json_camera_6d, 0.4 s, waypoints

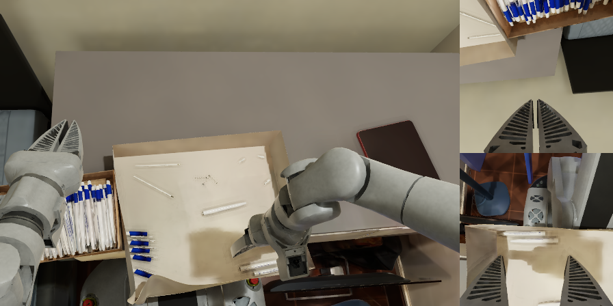R 70 208 844, -14 44 89, -97 12 -21, 118. L -289 -44 687, -9 -58 81, -99 -5 -14, 8. Camera 881, 15 -36 -92
{"right": {"position": [0.070, 0.208, 0.844], "rotation": [0.198, 0.889, -0.413, -0.971, 0.119, -0.208], "gripper": 0.118}, "left": {"position": [-0.289, -0.044, 0.687], "rotation": [-0.127, 0.810, 0.573, -0.988, -0.052, -0.145], "gripper": 0.008}}

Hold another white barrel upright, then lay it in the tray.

{"right": {"position": [0.071, 0.215, 0.845], "rotation": [0.206, 0.887, -0.412, -0.969, 0.127, -0.210], "gripper": 0.120}, "left": {"position": [-0.289, -0.044, 0.687], "rotation": [-0.126, 0.809, 0.574, -0.988, -0.051, -0.144], "gripper": 0.007}}
